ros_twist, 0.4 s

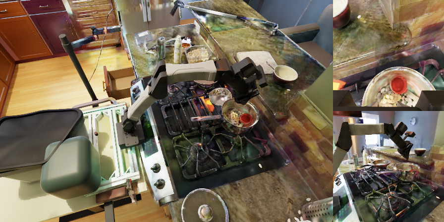R 553 -111 207, 71 -17 -68, -31 -95 -8, 34. Camera 60 -525 865, 16 56 -81, 96 -28 0

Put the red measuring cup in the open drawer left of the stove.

twist: {linear: {x: -0.001, y: -0.009, z: 0.000}, angular: {x: 0.00, y: 0.00, z: 0.00}}
gripper: {position: 0.035}
